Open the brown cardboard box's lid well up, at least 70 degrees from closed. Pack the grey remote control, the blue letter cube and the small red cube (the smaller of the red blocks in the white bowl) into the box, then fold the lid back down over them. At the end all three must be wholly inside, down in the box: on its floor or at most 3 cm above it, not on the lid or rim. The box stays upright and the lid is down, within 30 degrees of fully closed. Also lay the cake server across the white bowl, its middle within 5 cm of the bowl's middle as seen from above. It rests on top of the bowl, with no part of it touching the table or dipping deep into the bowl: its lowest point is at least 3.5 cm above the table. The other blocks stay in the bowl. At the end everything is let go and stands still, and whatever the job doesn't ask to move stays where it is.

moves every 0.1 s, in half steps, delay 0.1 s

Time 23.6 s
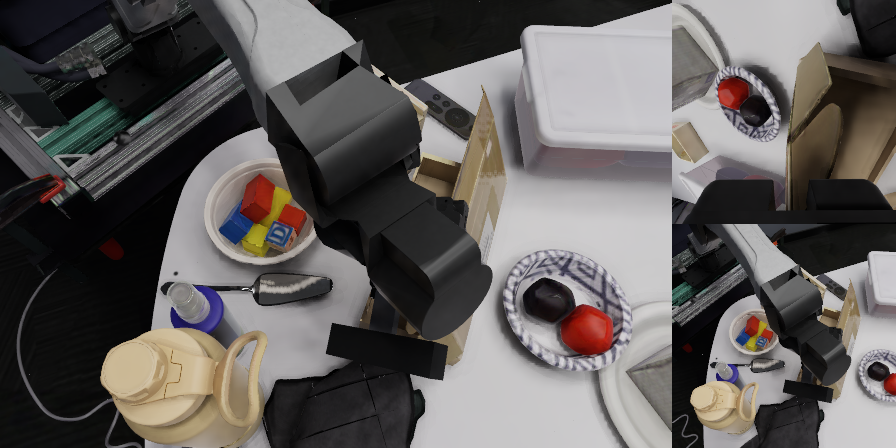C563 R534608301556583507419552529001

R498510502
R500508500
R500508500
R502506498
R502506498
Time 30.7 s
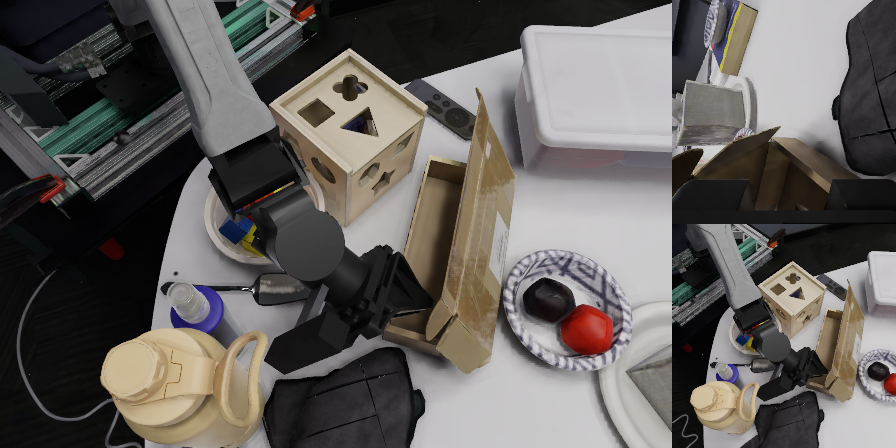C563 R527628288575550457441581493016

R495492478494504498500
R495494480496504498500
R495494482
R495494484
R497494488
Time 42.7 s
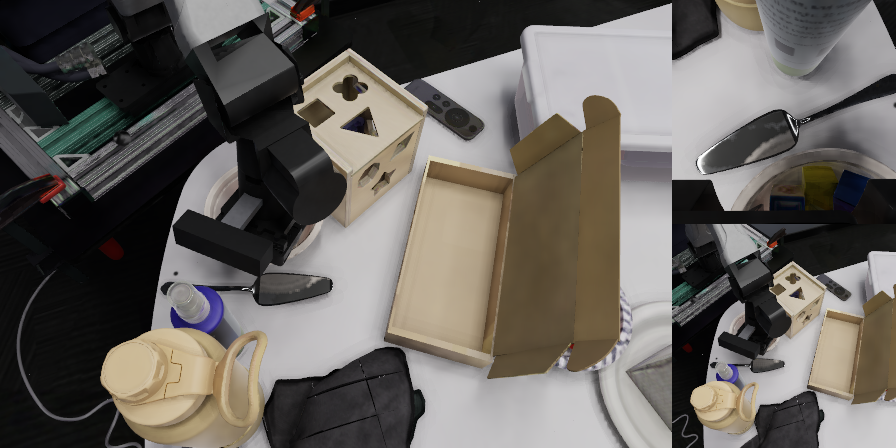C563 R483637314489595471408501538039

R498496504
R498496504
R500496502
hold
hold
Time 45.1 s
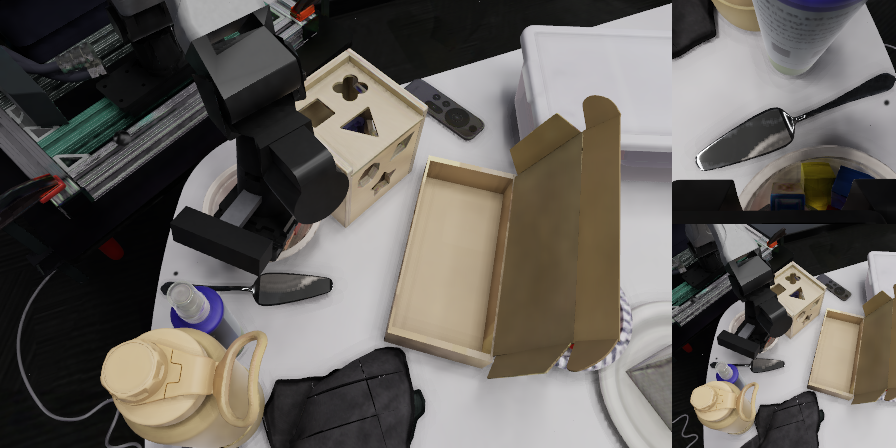C563 R483633314487596473408499539025

R525384489498496496490
R541412488502490496490
R555462486506486498490
R567498489510482498490
R571524489514480499490
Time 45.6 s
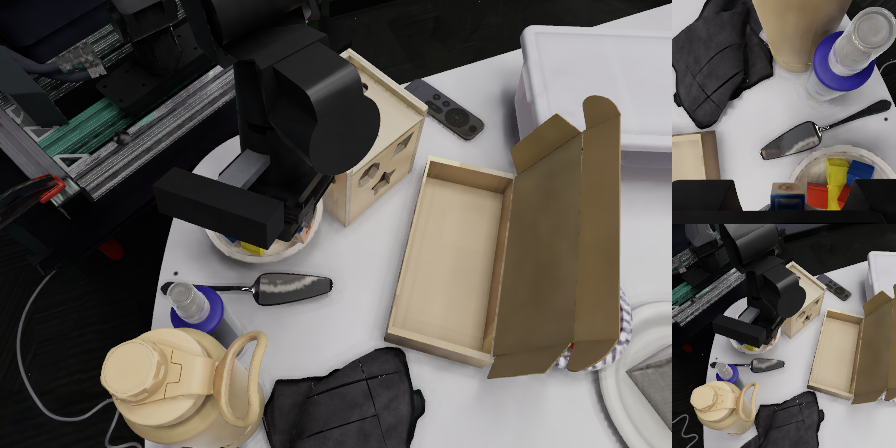C563 R492612306494594465407508536025

R573528487512478499490
R579520480508478494490
R583514476506478492490
R561512489506482494490
R559516489506482496490
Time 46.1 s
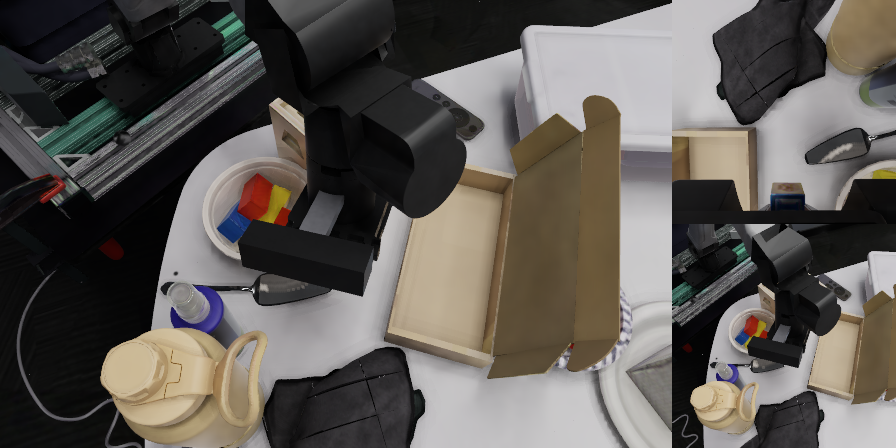C563 R507614299501594466404511527025

R561520489508480496490
R579520476506478494490
R561520489506480496490
R556526493508480496490
R558532495508480498490
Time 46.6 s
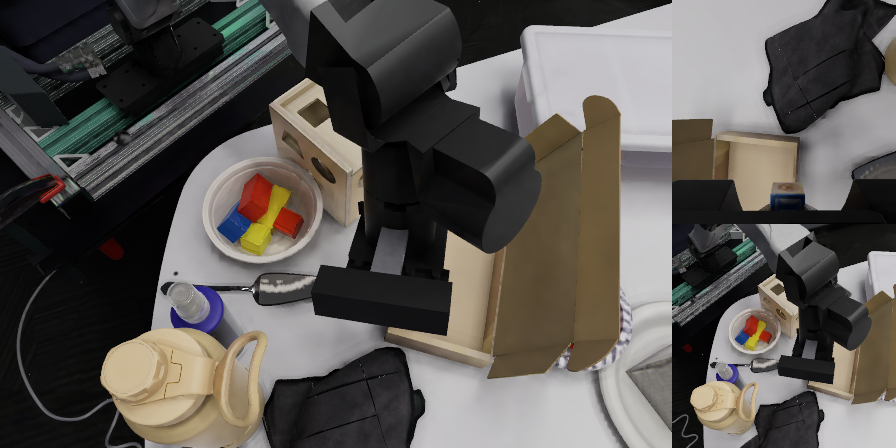C563 R520614292508593465403516519025

R565534485506480496490
R558560491508482498490
R542578500510482500490
R526576507510486502490
R516578509508488502490
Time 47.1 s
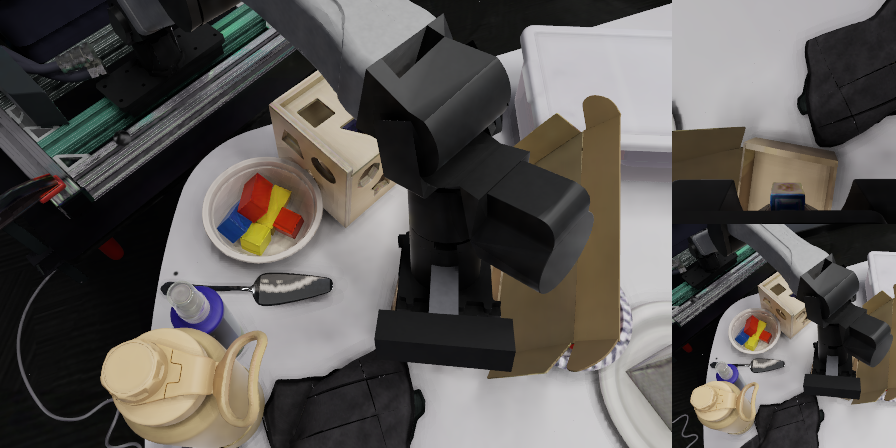C563 R530620287513593465403519512025

R516568505504492500490
R516566503504492498490
R514564505504492500490
R512564507504492500490
R508562510506492500490
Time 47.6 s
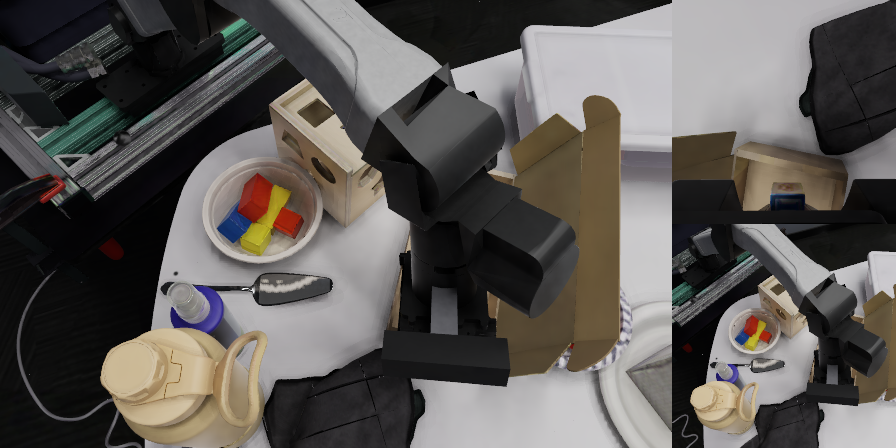C563 R531628286514593466402519511025

R505558512506494502490
R508552510506494500490
R508552510504494500490
R505554512506494502490
R503554514506494502490
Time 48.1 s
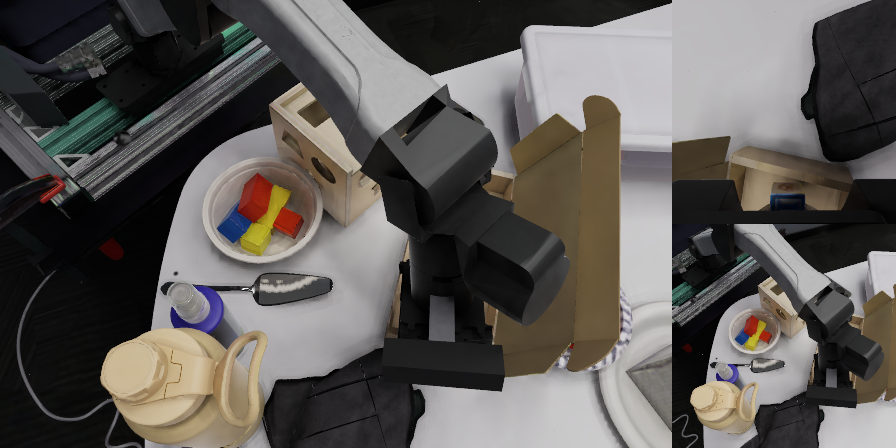C563 R532632286514593466402519511025

R505544512506494502490
R505538512506494502490
R503534514506494502490
R503532512506494502490
R505530512506494502490
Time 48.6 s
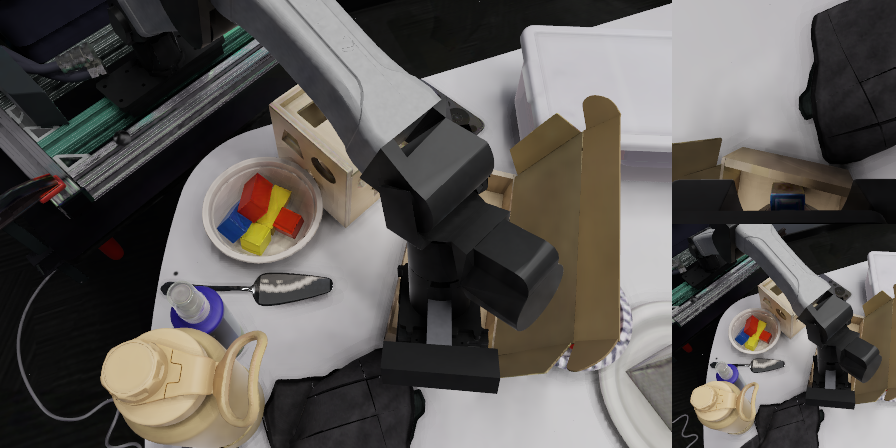C563 R532634286514593466402519511025

R505530512506494500490
R503528512506494500490
R504516510
R502508506
R500504504
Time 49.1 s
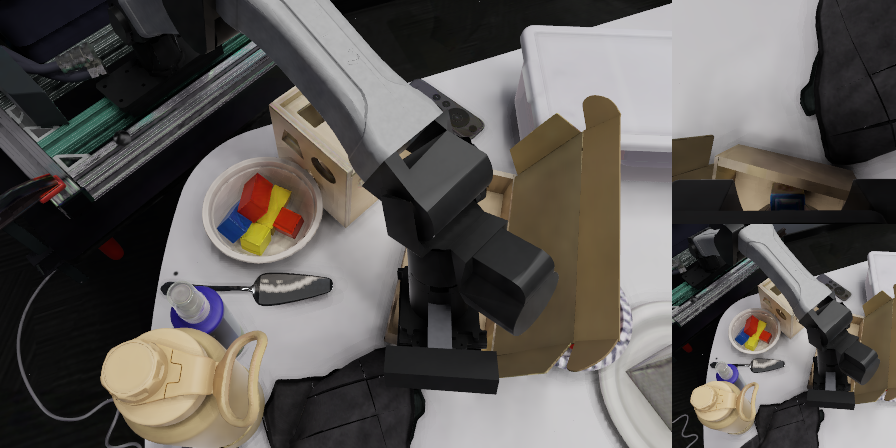C563 R532638287515594469402518509025

R498504502
R498504502
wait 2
R498510500
R498518500
R498516500500500502519
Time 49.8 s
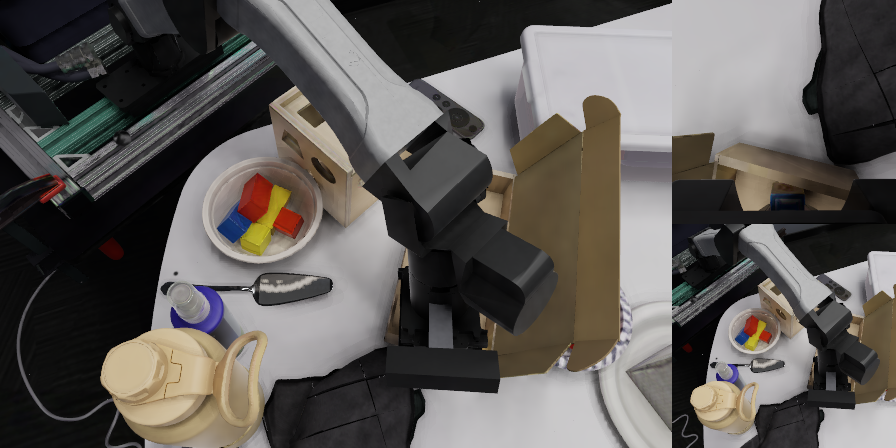C563 R532638287515594469402518508025

R498512500500500502519
R498512500500500502518
R498508500
R500504500
hold
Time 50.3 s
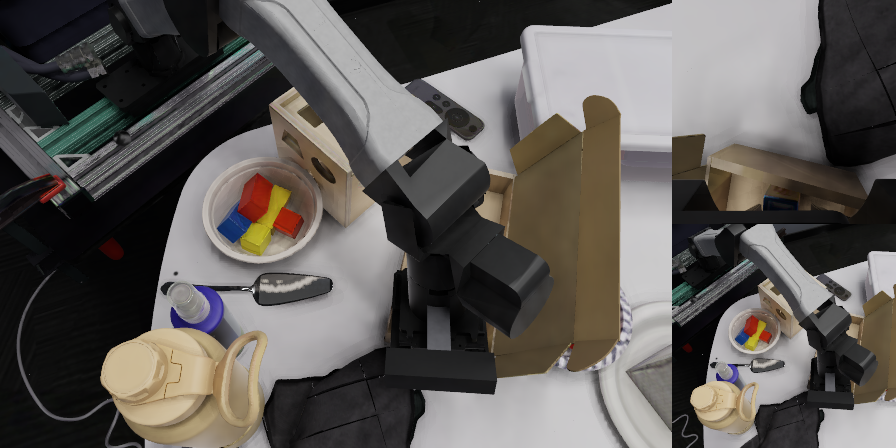C563 R532640288515594470402518508043

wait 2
R492450500
R484402501
R471358511496488498500
R465322514492476494500
R442324533490456492506
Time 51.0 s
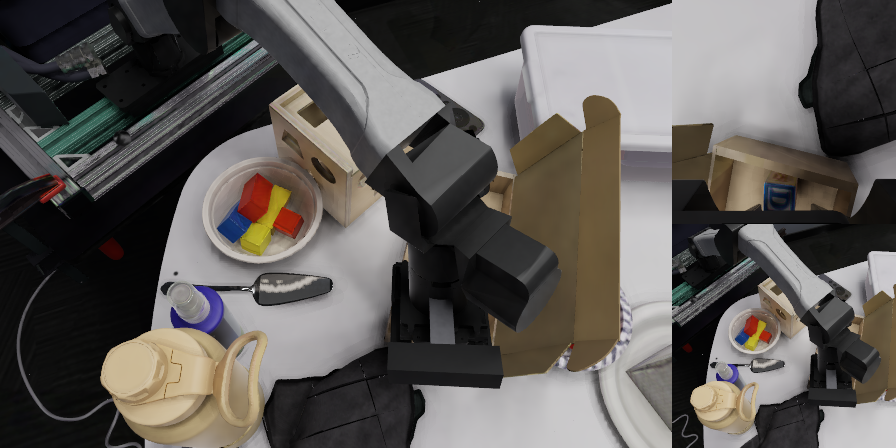C563 R531634289514595471401516505043

R424342545490440492506
R393394559490422492500
R381434561488408491500
R375464564486398489500
R385466561483390483500
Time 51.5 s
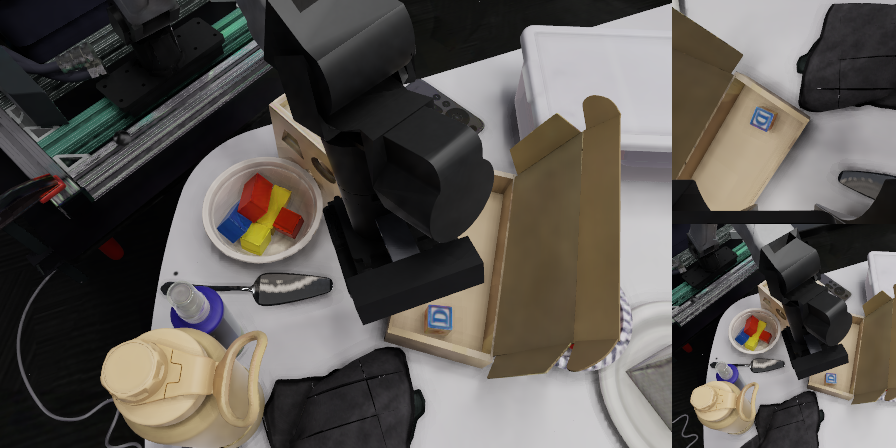C563 R512615302526594479408518465049

R393464555479390479500
R397464555477390475500
R414496544477412479500
R428528535481432481500
R461554522485458487500
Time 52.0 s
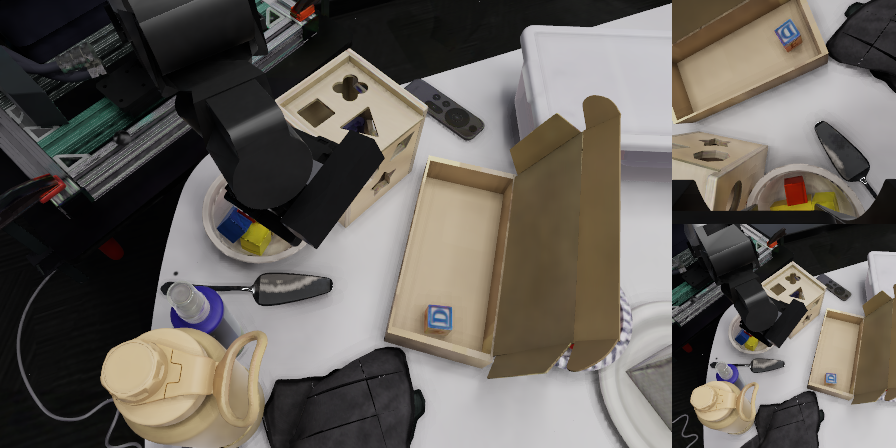C563 R489616316541591497444522420049

R484564509486476489500
R502530490485488487500
R511502478485494487500
R513484475484496489500
R509482480488500491500
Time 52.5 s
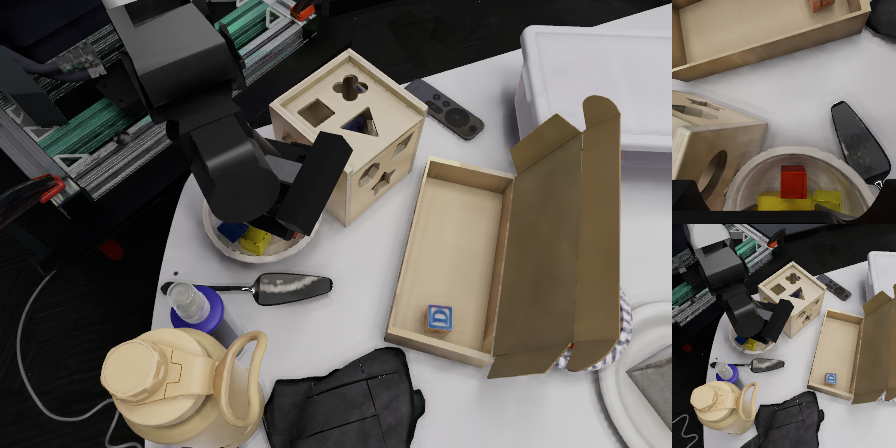C563 R484627321543590501457522412049

R505484488492500494500
R502484490494500494500
R500484494496500496500
R498486496
R498488496
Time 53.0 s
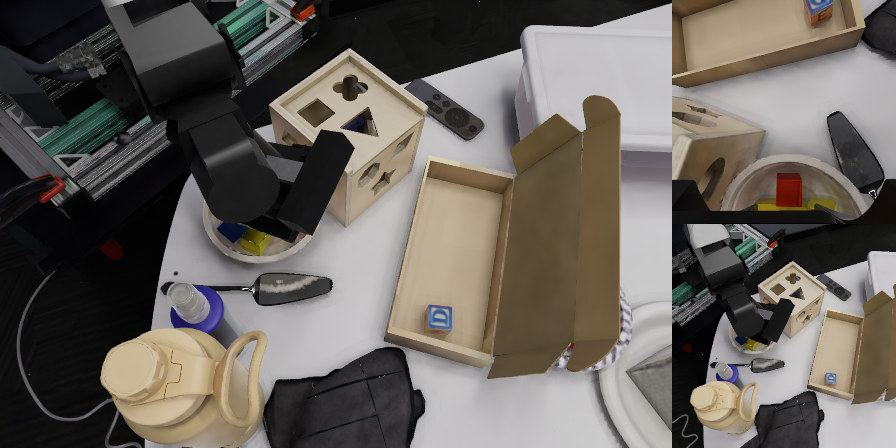C563 R485626319545589499458520411049

R498490498
R500496500
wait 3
R500522504
R500542506
R500544506
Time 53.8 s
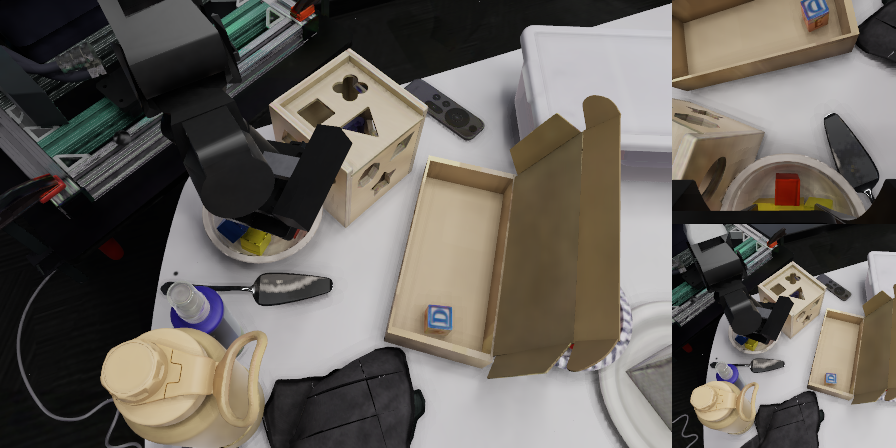C563 R485626318546589497458519411049

R502550510
R506550506
R506554506
R504554508
R504544508
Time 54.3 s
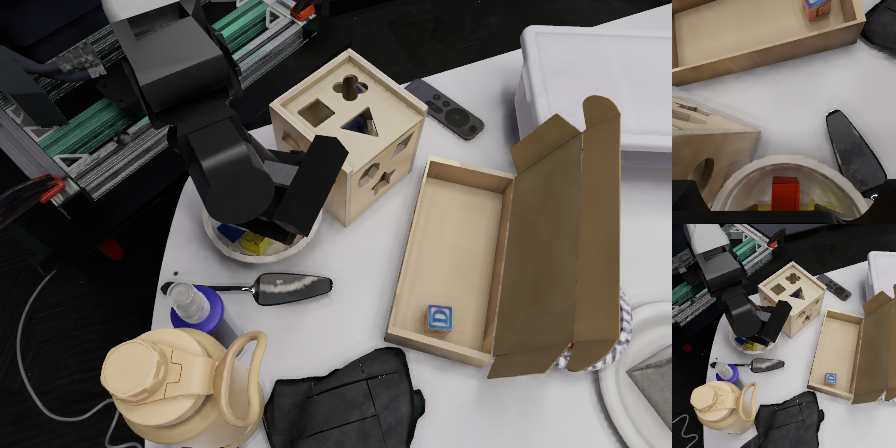C563 R485631319547588497458519411049

R506538506
R506536506
R506540510
R503544514506500502500
R503544516506500502500
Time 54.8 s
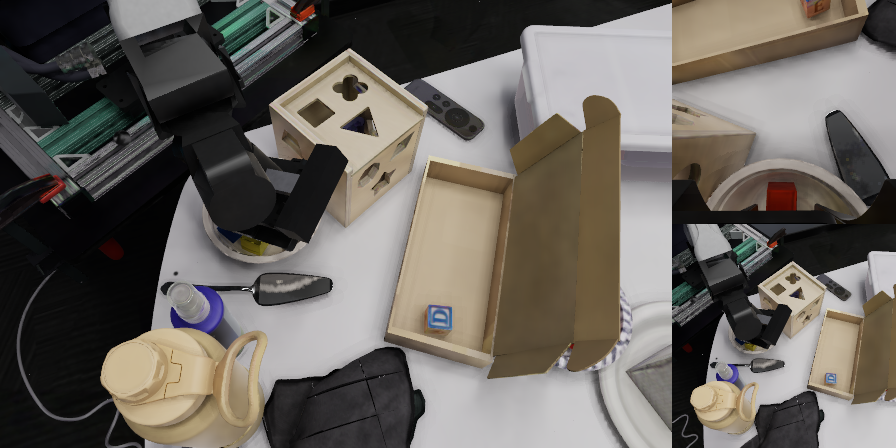C563 R485635319547588496459518411049

R503538514506500502500
R503530514
R505524512
R505524512
R503524514506500504500
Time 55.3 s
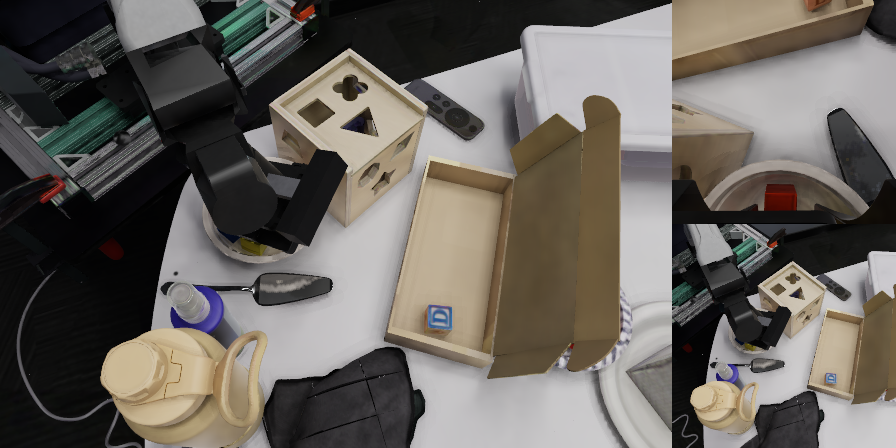C563 R485637319548588495459518411049

R503524514506500504500
R501520514506500504500
R498512508
R498504500
hold
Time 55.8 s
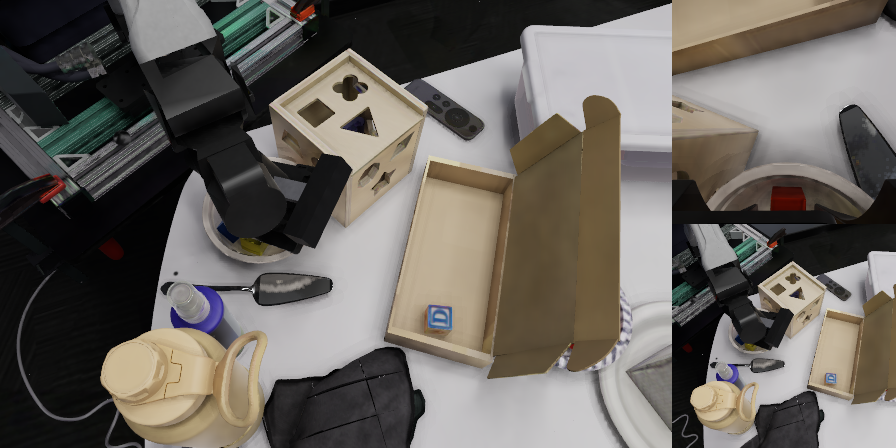C563 R486640321546589498459520411049

hold
R498500498498500500460
R498500498500500500460
R498500498500500500465
R498500498500500502475
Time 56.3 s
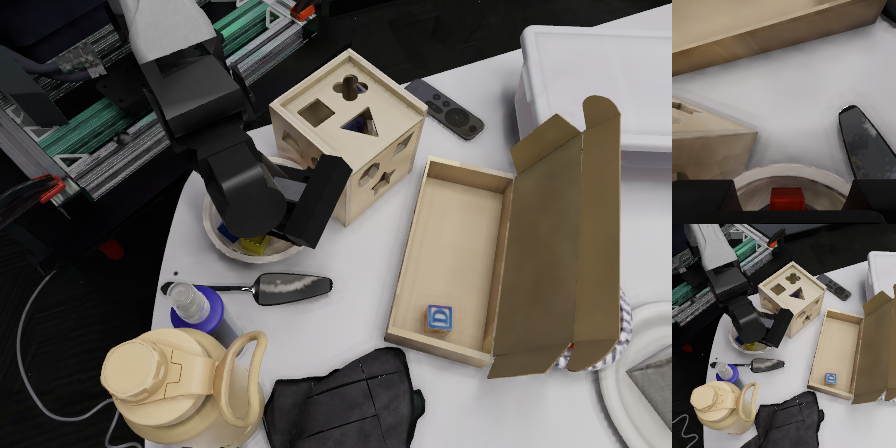C563 R486640321547588498459520411025

R498500500500500500475
R498500500500500500475
R498470492
R503440484
R501396476
R501360470
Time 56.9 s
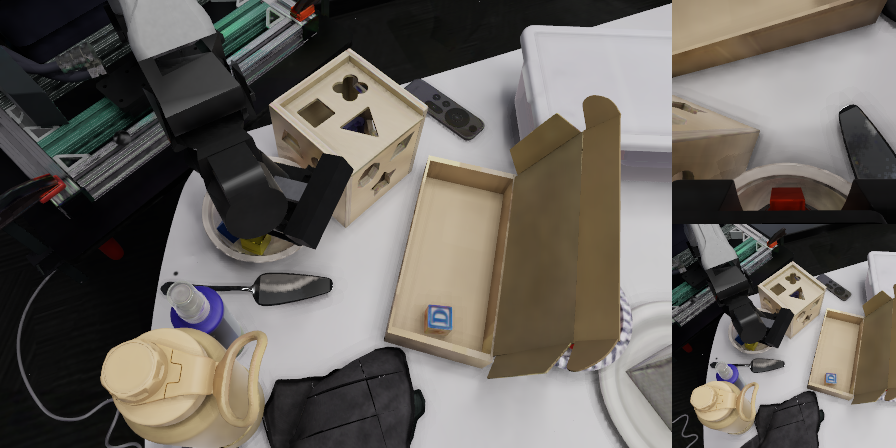C563 R486637320546589500458521412025

R516360467496516500490
R529376473500530500490
R563422477506554502490
R593458478512574505490
R621486473512590505490
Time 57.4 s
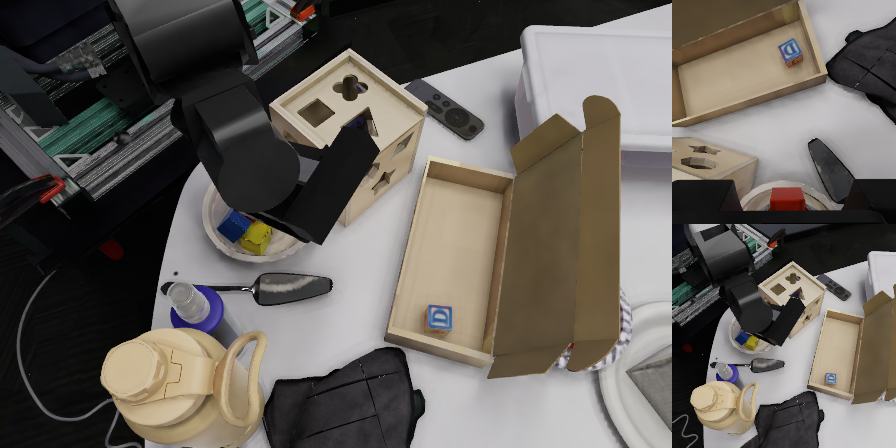C563 R494616311546588489446518418025

R632502462512602505490
R633502448508610502490
R635494436504614500490
R625494440502610498490
R612504449504606500490
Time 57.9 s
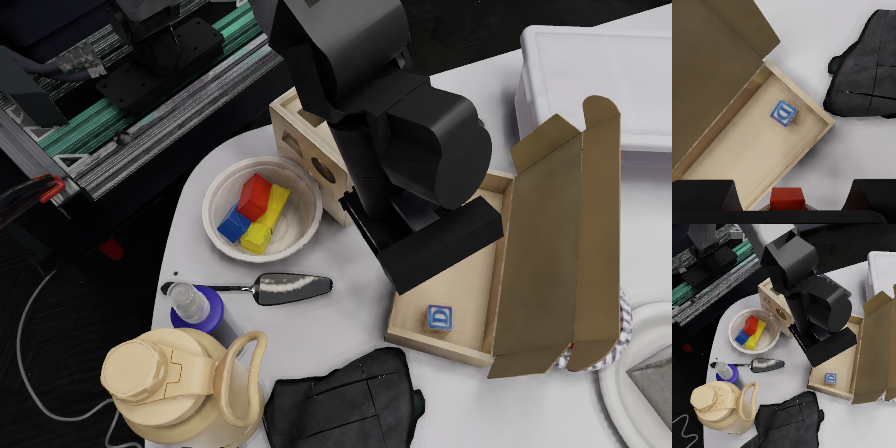C563 R522618303532591472410519460025

R576538467506586502490
R547568478508568504490
R510598492510544506490
R498612492506528506490
R498588492502516502490
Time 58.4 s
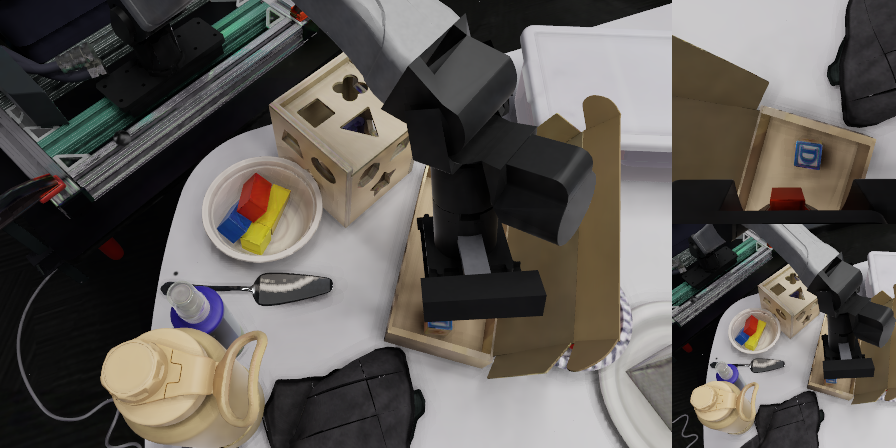C563 R537629297516592464402518501025

R504564492498508498490
R511530488496504494490
R513508489494504492490
R513502489494502494490
R508502492496502494490
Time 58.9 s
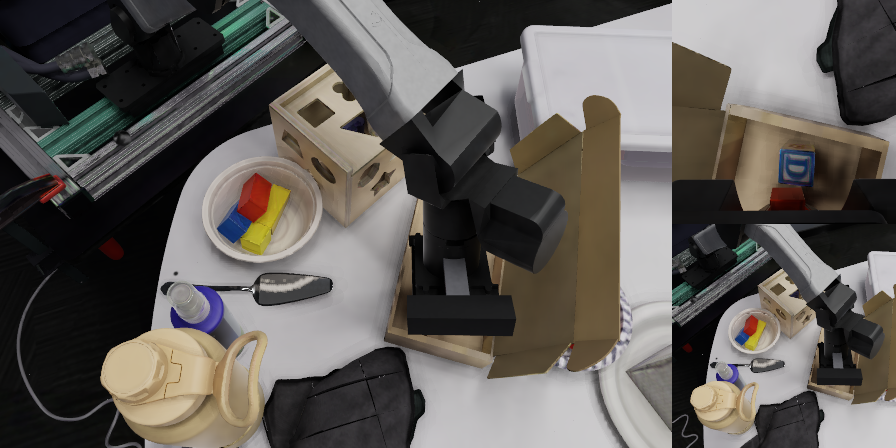C563 R536640297513593464401516505025

R508502492496502494490
R506502494
R506500494
R506502494
R506500494498502496518
R506502494498502496519
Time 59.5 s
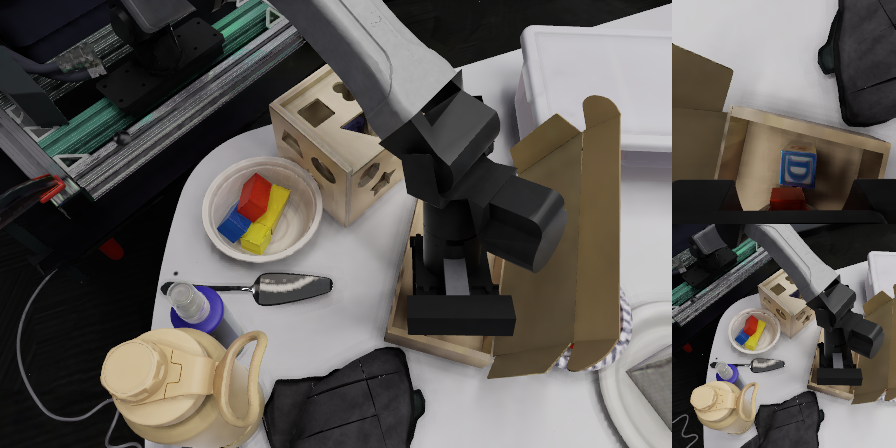C563 R536640297514592464402517505025

R506502496498502496518
hold
hold
hold
hold
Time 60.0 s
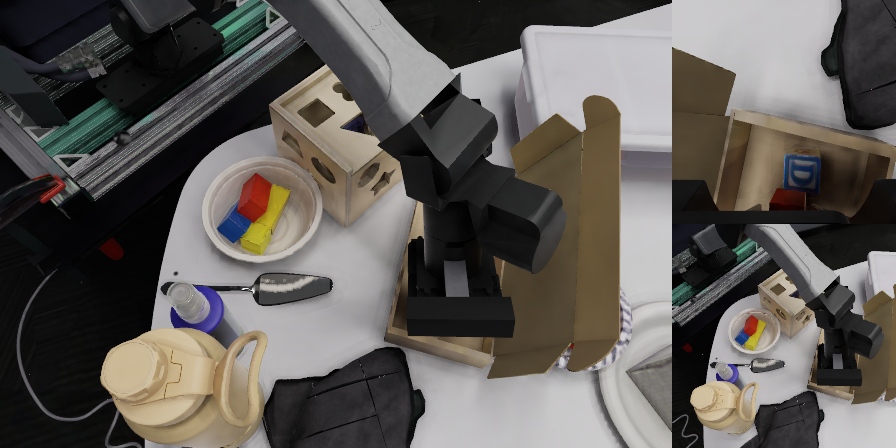C563 R537640296515591462402518506043

hold
R492450504502498502531
R486404507500496502531
R493364528498484504519
R506328544494472502500
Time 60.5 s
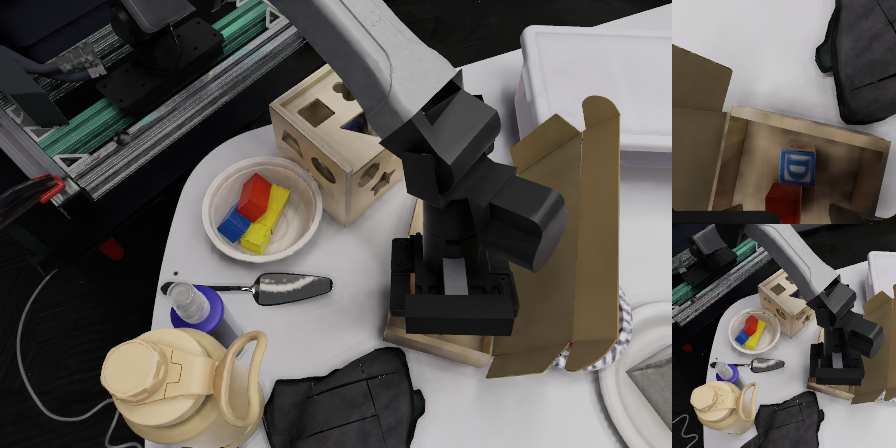C563 R535638297513593464401516506075

R515318563490460502500
R522326585490450504500
R517366615492446508500
R510404635495444512500
R501442652495444516500
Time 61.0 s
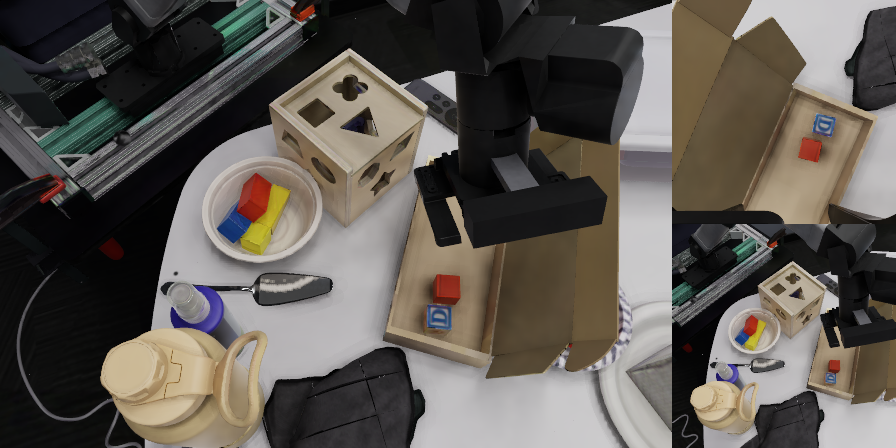C563 R541611310521590462403516482074

R501466662495444516500
R500480666493444516500
R509478663489446512500
R513474653488448507500
R515470647486450503500
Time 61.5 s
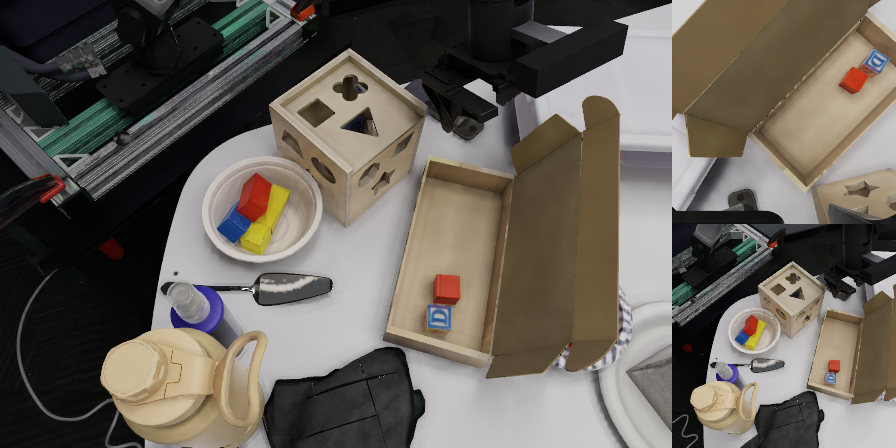C563 R543609344523593470414505449074

R506486626488456501500
R497504612490464500500
R482532585492476498500
R475550569492486496500
R474564553492494492500
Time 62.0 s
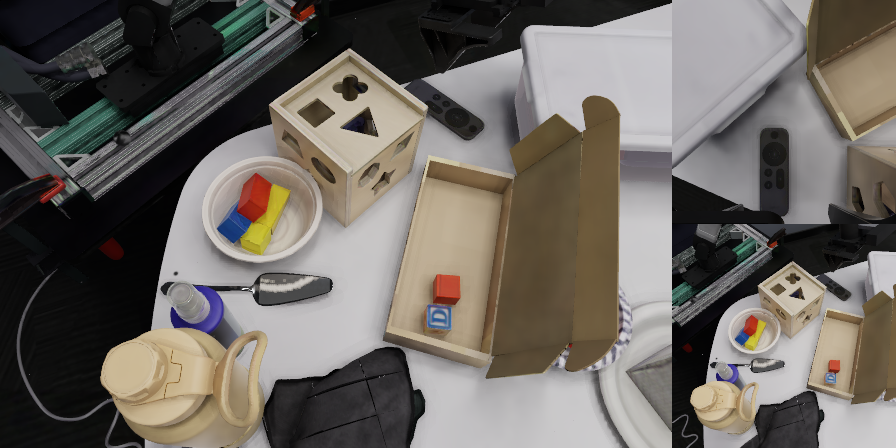C563 R541616371525593474431498428074

R480568549495498488500
R503532532497500482500
R521496515497502480500
R538468500497502476500
R534462498497502480500
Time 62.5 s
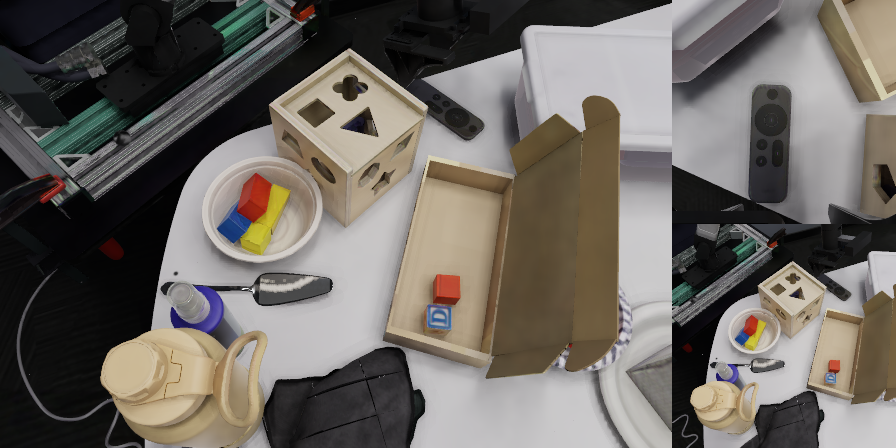C563 R533630379522594473433495426074

R522466497497502484500
R514470497498500490500
R512474499498500492500
R506484498
R504492500
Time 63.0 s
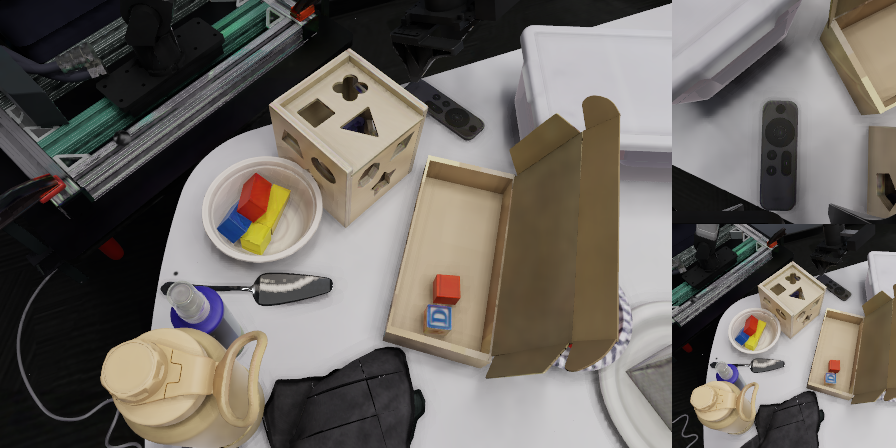C563 R536627379529592472432499427074

R504496500
R504496500
R504496500
hold
hold
hold
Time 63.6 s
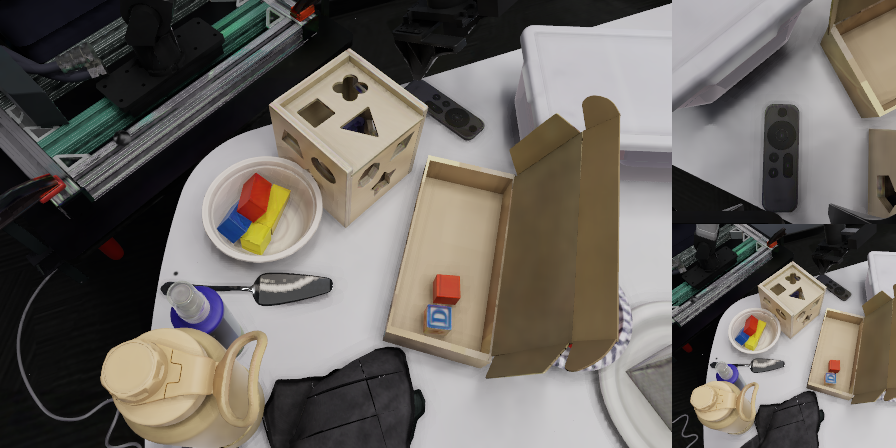C563 R537626378530591472432500427074

R496502502
R498502502
R498502502
R498502500
R496504502
R496504502
R496504502
R496504500
R498504500
R498504502
R512520493498502498491
R527538485496504496491
R535558480496504496500
R537572478496504496500
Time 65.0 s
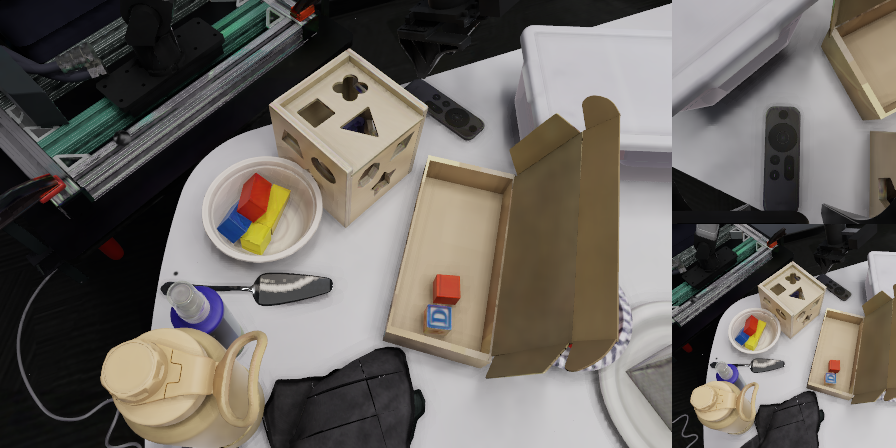C563 R538627378530591471432500427064

R529560483496504496500
R523550483496504496500
R517546483498504496500
R511550482
R503554484
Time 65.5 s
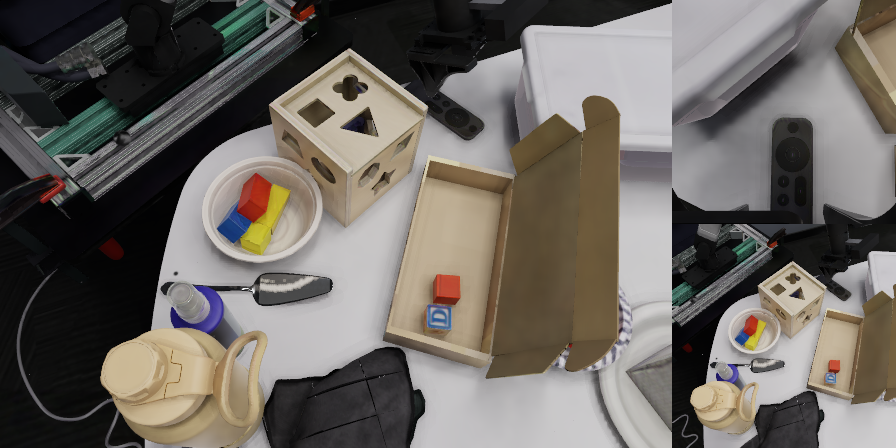C563 R543635377532590470431500427065

R497550484
R495548486
R495546488
R495546488
R493546486
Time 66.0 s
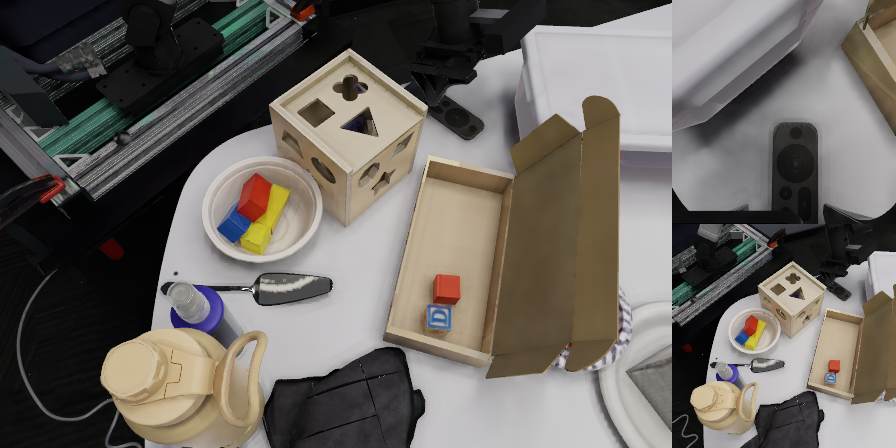C563 R544639377533590470431501428065

R493542486
R493538488
R491532488
R490530490
R488530489
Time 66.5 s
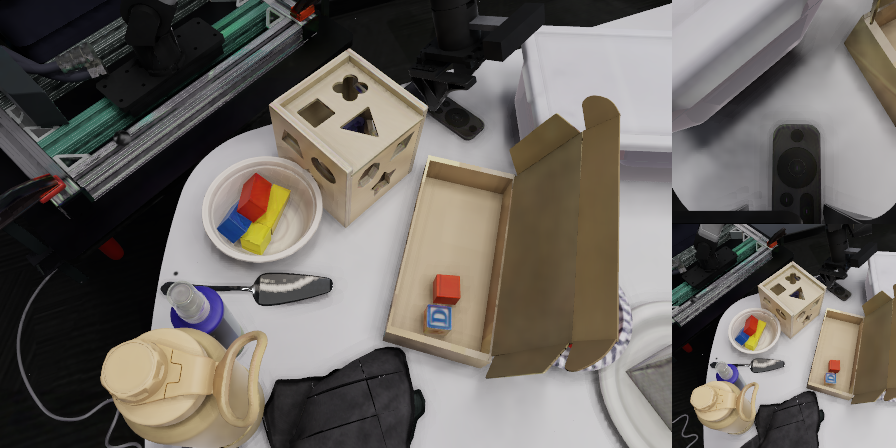C563 R545641377533589470431501428065

R488530489
R488526489
R492516492
R498504496
R504498500
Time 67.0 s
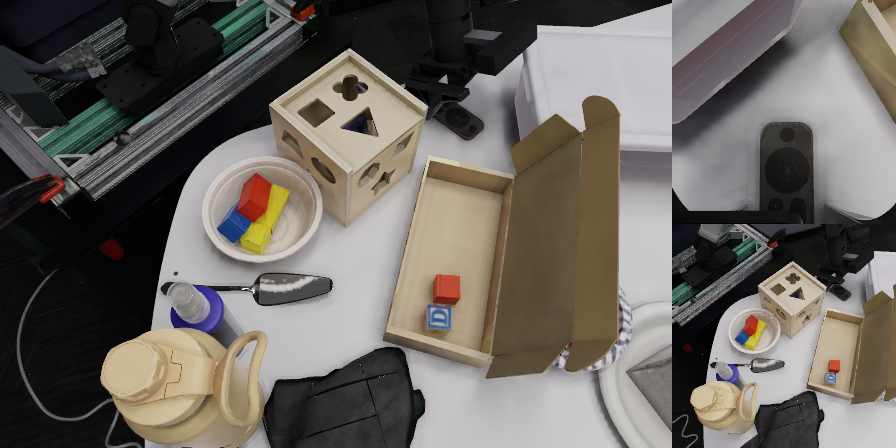C563 R543645375530590469430499429065

R504498500
R504496500
R504494500
R504494500
R504496500
R504496500
R504494500
R504494500
R504496500
R504496500
R504496500
R504496500
R504496500
R504496500
R504496500
R504496500
R504496500
R504496500
R502496500
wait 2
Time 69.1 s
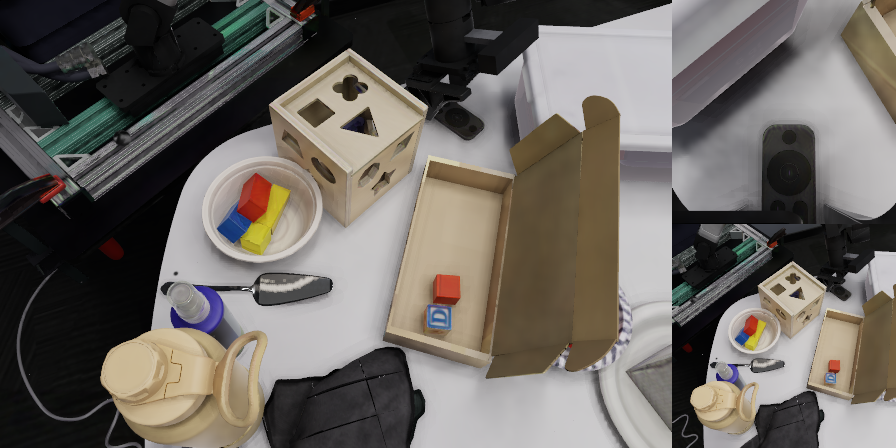C563 R543645375531590469430500428065

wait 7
R498498500500500500460
R498498500500500500460
R498498500500500500460
R500498500500500500460
R500498500500500500460
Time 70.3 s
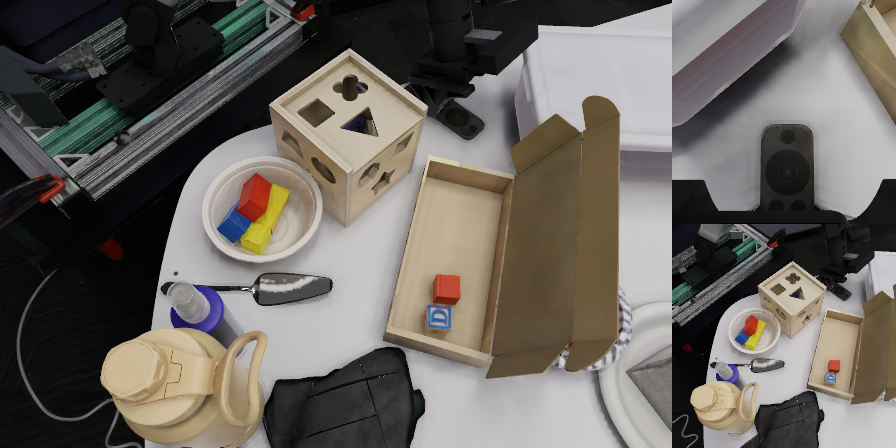C563 R543645375531590469430499428043

R500498502500500500460
R498448500
R498400498
R504354496
R516328493498500492490
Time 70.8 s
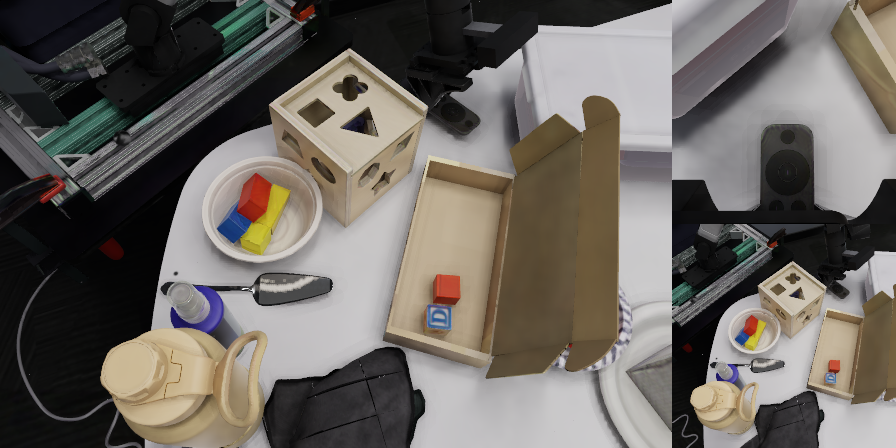C563 R541639375528591469430497428043

R511334486498504494490
R491358480500508502490
R476400453502522506490
R471428431504538508490
R471460397504560504490
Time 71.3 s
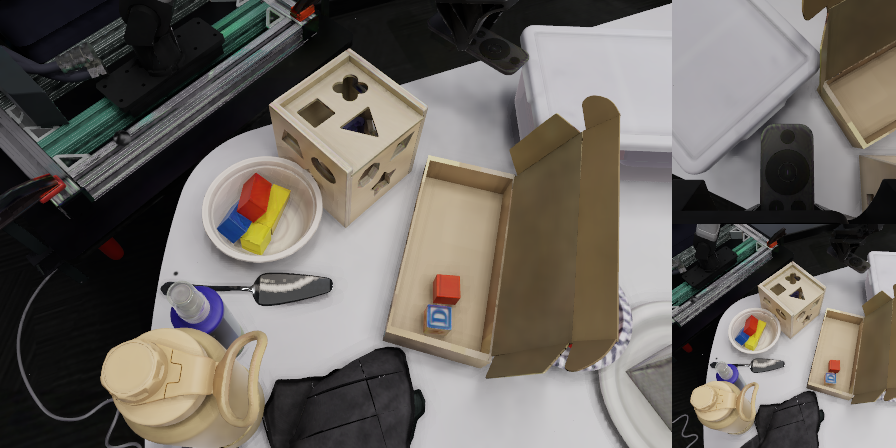C563 R546607371534588468427503432043

R478480375504576498490
R486506361504588494490
R491526355506594494490
R496538358506596492490
R498538362506596490490
